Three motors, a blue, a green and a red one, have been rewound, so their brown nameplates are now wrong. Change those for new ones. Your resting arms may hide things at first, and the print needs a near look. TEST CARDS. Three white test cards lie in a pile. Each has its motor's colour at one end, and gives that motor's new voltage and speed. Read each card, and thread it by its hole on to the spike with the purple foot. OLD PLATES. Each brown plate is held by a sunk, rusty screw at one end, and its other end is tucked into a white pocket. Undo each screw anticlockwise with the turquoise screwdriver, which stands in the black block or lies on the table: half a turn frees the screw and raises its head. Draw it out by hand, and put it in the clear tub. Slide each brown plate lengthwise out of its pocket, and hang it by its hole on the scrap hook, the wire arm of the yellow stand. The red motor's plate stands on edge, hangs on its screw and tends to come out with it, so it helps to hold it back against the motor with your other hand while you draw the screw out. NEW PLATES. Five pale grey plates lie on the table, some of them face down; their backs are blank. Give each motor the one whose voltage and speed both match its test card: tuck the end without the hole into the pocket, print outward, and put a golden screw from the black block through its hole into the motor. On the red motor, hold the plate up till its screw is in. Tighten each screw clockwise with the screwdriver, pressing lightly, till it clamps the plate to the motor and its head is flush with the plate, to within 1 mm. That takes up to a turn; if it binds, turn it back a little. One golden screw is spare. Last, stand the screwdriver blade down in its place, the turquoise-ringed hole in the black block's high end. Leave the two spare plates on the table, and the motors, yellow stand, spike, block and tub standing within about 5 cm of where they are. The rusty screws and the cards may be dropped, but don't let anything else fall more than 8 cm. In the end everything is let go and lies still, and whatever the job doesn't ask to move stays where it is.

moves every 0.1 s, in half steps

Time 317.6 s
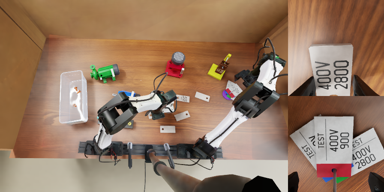C569 R639716349498600499551500414079 L515735313500600501523501403040

L496502498498500502493
L498500498500500500493
hold
hold
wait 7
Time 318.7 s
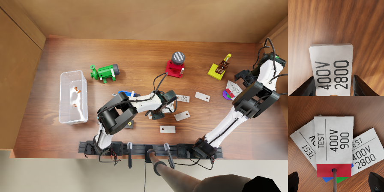C569 R639716349498600499551500414079 L514735313500600501523501403040

hold
L496476498498500502490
L494450498
L483416517508498502490
L486388547524498495490
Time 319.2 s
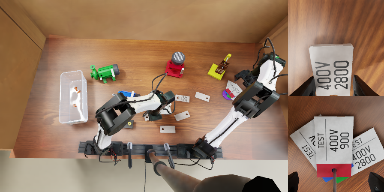C569 R639716349498600499551500414079 L508731309492600497523499403040

L483366571536498492490
L476360583542498494490
L464362590542496496490
L458364588544498498490
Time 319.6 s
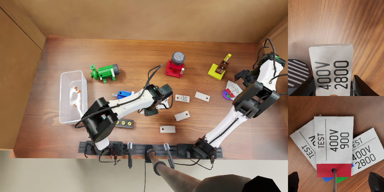C569 R639716349498600499551500414079 L501713316490599511524513404040

L454364588544498498490
L450362587544498500490
L446384587542498500490
L440408583540500500490
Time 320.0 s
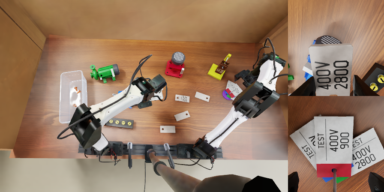C569 R639716349498600499551500414079 L492699326488595527525530408040

L438428575536500502490
L433454567530500503490
L425480562526500505490
L423492556522500507490
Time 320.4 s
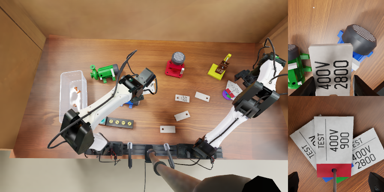C569 R639716349498600499551500414079 L482696335486591540526542413040

L421496554520502509490
L423496554522502507490
L424496552520502507490
L422496550520504507490
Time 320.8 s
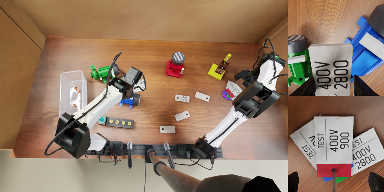C569 R639716349498600499551500414079 L470700342484587547526550417040

L422496552520504507490
L424496550518504507490
L428498548516504507490
L428498550518506507490
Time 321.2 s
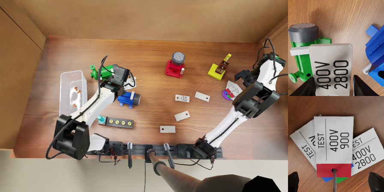C569 R639716349498600499551500414079 L457704350480581554525558422040

L432498547518506505490
L430498547516506505490
L430500549516506505490
L434504549514506505490
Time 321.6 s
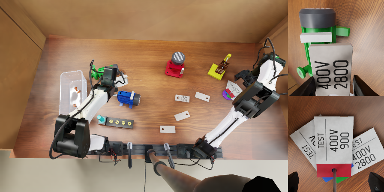C569 R639716349498600499551500414079 L445706357477575562524566429040

L458506532506506504490
L467508530504508504490
L472502537510506502490
L468504540510504502490
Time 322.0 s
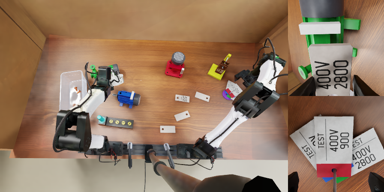C569 R639716349498600499551500414079 L439709361476572565522569431040

L469504532506502500490
L475500527506502500490
L483496529506502500490
L491498528506504500490
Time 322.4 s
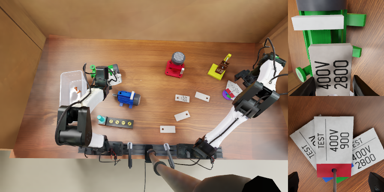C569 R639716349498600499551500414079 L436712363476572565521569431040

L493498528506502500490
L493494530506502498490
L491494530
L492490532508500498490
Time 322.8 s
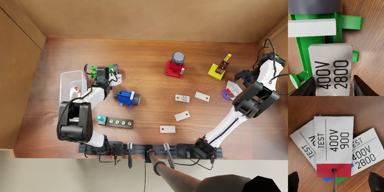C569 R639716349498600499551500414079 L436716364477573564520568430040

L492480532510500498490
L491476528510500500490
L491474526510500500490
L491474526508500498490
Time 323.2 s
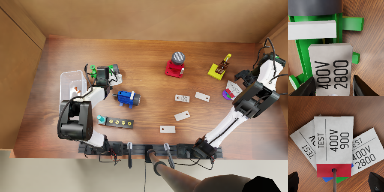C569 R639716349498600499551500414079 L436716364477573565520569430040

L491474526508500498490
L491474526508500498490
L493474526508500500490
L495476524508500500490
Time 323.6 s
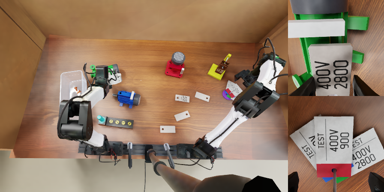C569 R639716349498600499551500414079 L435714366477572566521570431040

L497484516
L500494508
L500494506
L500496506
L500496506
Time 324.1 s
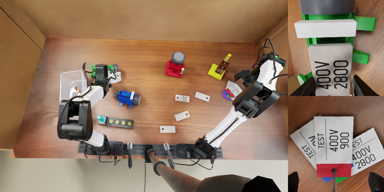C569 R639716349498600499551500414079 L435713367477571567521570432040

L500498504
L500498504
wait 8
L502496504
L506494506
L506494506
L504496506
L508506494498498502490
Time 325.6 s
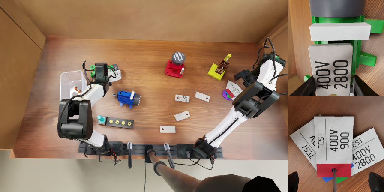C569 R639716349498600499551500414079 L435712369477570568521572434039

L510508492
L512508491
L512506491
L514506491
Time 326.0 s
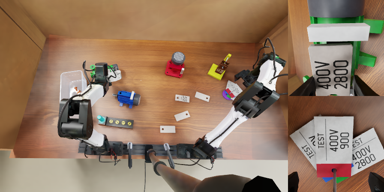C569 R639716349498600499551500414079 L435712369477570568521572433039

L516506491
L514506493
L512508493
L512508493
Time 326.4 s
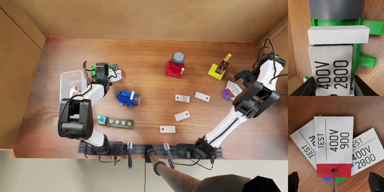C569 R639716349498600499551500414079 L436712369477570568520572433039

L510510494
L510510494
L510510494
L514510495498500498490
L518510497
L522510497500502496490
L524510499500502494490
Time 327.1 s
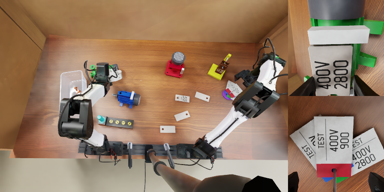C569 R639716349498600499551500414079 L436712369476569568520572434040

L520512499500504494490
L516512497498504494490
L516512497498504494490
L516512495498504494490
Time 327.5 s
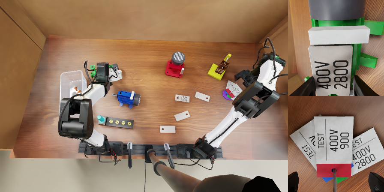C569 R639716349498600499551500414079 L436712370476569568520572434040

L516512495498504494490
L516512495498504494490
L514512493496502496490
L512512493
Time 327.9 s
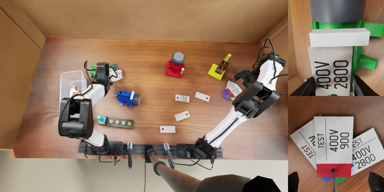C569 R639716349498600499551500414079 L437712370477569569521573434040

L512510493
L512510493
L510510494
L510510496
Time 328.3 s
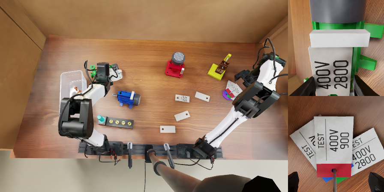C569 R639716349498600499551500414079 L437712370477569569522572435040

L510508496
L508508496
L508508496
L508508496
L508508496
L508508496
L508508496
L508506496
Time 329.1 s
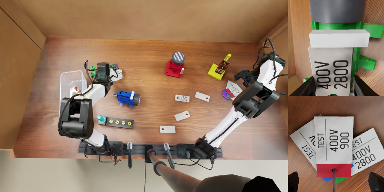C569 R639716349498600499551500414079 L437712370476569568523572435040

L508508496
L506506498
L506506498
L506506498
L506506498
L506506498
L506506498
L506506498
L506506498
L506504498
L506506498
L502506496
L496506494
L496506492
L496508490
L493510488
L493508488
L495510488
L495510488
L495510488
L495510488
L495510488
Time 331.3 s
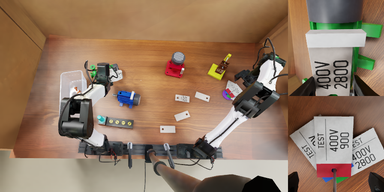C569 R639716349498600499551500414079 L437713370477570568521572434040

L496508490
L494506492
L492504492
L492504492
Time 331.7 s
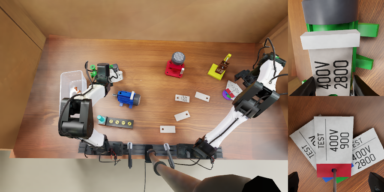C569 R639716349498600499551500414079 L437713369478570568518572433040

L492504492
L492504492
L492504492500496496490
L492504494500496496490
L490504494500496496490
L492504494500496496490
L492504494500494496490
L494502494500494496490
L496504496500494496490
L498502498502492496490
L500502498502492496490
L504502500502492496490
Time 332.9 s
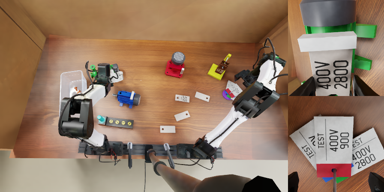C569 R639716349498600499551500414079 L438713369478570568518571432040

L504500500502492496490
L508500502502492496490
L510500504502494496490
L508498504
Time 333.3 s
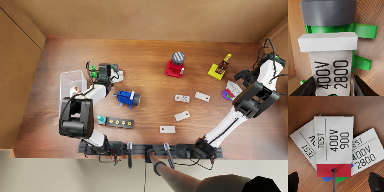C569 R639716349498600499551500414079 L438714369476570568520572433040

L506498504
L508498506
L508498504
L508498504
L508498506
L508498504
L506498504
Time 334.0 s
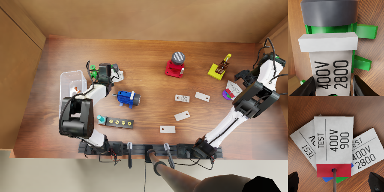C569 R639716349498600499551500414079 L438714369476570567520572433040

L506498504
L506498504
L506498504
L506498504
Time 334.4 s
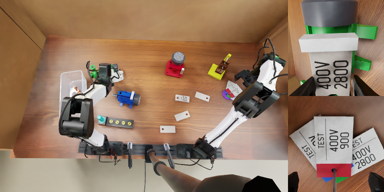C569 R639716349498600499551500414079 L438714369476570567521572433040

L506498504
L504500504
L504498504
L506500504
L504500504
L504500504
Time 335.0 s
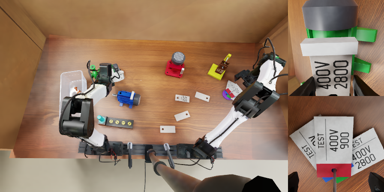C569 R639716349498600499551500414079 L439714369477570568521571433040

hold
hold
hold
L498498500500498500515
L498498500500498500515
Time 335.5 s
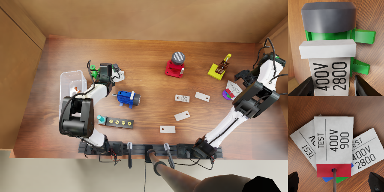C569 R639716349498600499551500414079 L440714369478570568521571433043

L494496500500498500510
L484488503504494504500
L484488503504494504500
L484488503504494504500
L489472485502494504500
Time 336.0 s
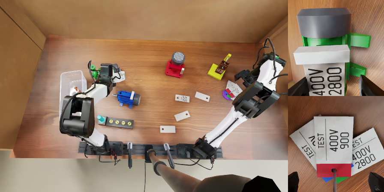C569 R639716349498600499551500414079 L441715369480572567521570432054

L496456468502496504500
L507448446496494496493
L519456431491492488493
L521462435491488484500
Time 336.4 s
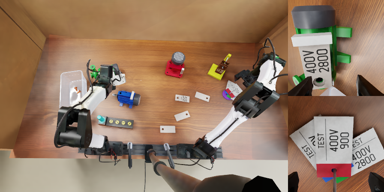C569 R639716349498600499551500414079 L444710359482578560524563426048

L523462437493486480493
L527464435491486476493
L525458443493486476500
L529456447495486476493
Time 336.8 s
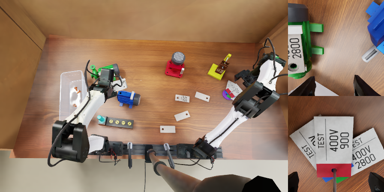C569 R639716349498600499551500414079 L448708345487587548534549420039

L531454446495486476493
L532456450495486476500
L532464448493484478495
L533474444491482480500
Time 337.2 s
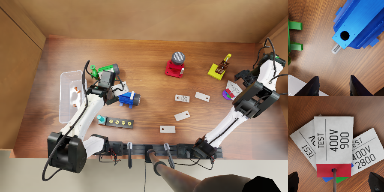C569 R639716349498600499551500414079 L453705332494593536543535417031

L533482442489482483500
L531494444489480487500
L529504445487478489500
L527514441486476491500
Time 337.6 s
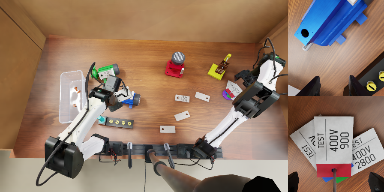C569 R639716349498600499551500414079 L459706321498597525550523417030

L525524433484476493500
L522534425480476495500
L520538421478476497500
L520540425478474497500
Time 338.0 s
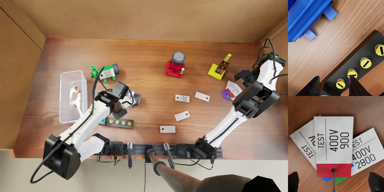C569 R639716349498600499551500414079 L464711309499599513558511419030

L519538431480476497500
L513536439482478499500
L509532447484480501500
L502524464490484500500
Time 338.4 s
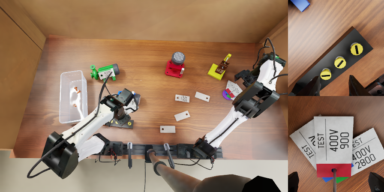C569 R639716349498600499551500414079 L468715301501600503565502424030

L497528478494490502500
L493530488498494502500
L494532492
L494530494
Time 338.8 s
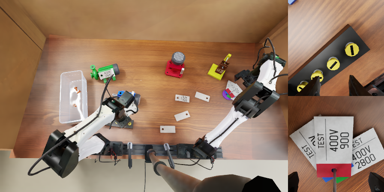C569 R639716349498600499551500414079 L468719298501600500567499426030

L494528494
L494526496
L494526496
L492526496
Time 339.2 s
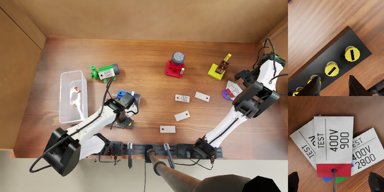C569 R639716349498600499551500414079 L469722298501600500568499426030

L492520496
L492512498
L492510498
L492508498
L492508498
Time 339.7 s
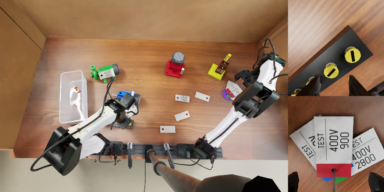C569 R639716349498600499551500414079 L468723298501600500568499426030

L492510498
L494506500
L494502502
L496500502
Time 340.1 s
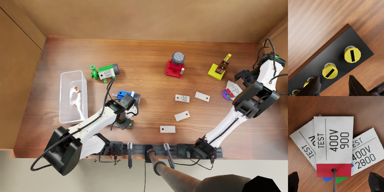C569 R639716349498600499551500414079 L468724297501600499567499426030

L496500502
L498500504
hold
hold
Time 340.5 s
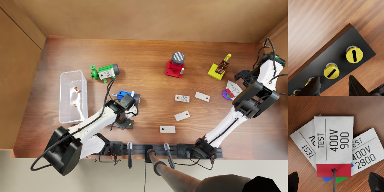C569 R639716349498600499551500414079 L468724297500600500567500426030

hold
hold
L500504500500498500500
L500510502
L498514500
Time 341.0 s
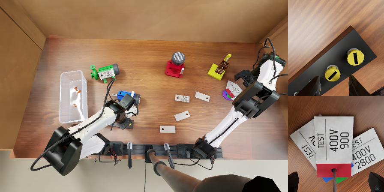C569 R639716349498600499551500414079 L468724298501600502568501426030

L496516498
L496520496496496502500
L496520496496496502500
L494514496496496502500
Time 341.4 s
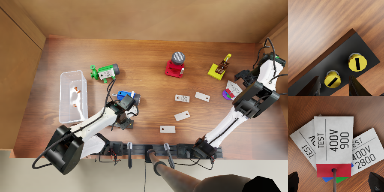C569 R639716349498600499551500414079 L468726298501600502568501427030

L494508496
L496506496
L498506496
L496506496496500502495
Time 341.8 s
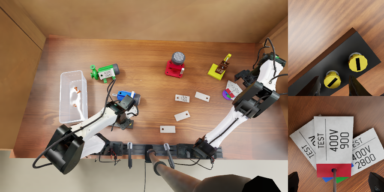C569 R639716349498600499551500414079 L468727298501600501568501427029

L498504498496500502495
L498502498498500502490
L500500500500500500490
L500498500500500500490
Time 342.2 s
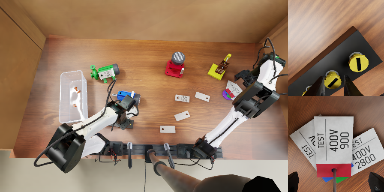C569 R639716349498600499551500414079 L468727298500600500568500427020

L500498500500500500490
L500500500500500500495
L500500500500500500495
L500500500500500500495
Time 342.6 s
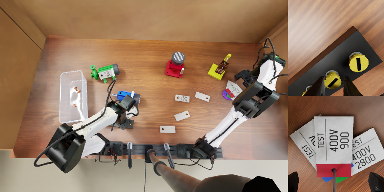C569 R639716349498600499551500414079 L468727298500600500568500427019

L500500500500500500505
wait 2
L502496504
L504494506
L504490506
L504486508
L506478508
L506472508
L506468508
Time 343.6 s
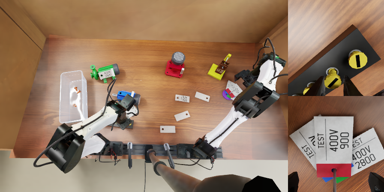C569 R639716349498600499551500414079 L468726297499600499568500427019

L506466508
L502450508
L500436508504498498500
L492436540518490495500
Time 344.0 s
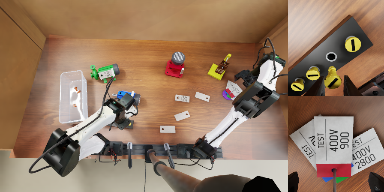C569 R639716349498600499551500414079 L466720296498600498569500427019

L486444573530482491500
L476454575530480495500
L470456578530482497500
L468454586534482496500
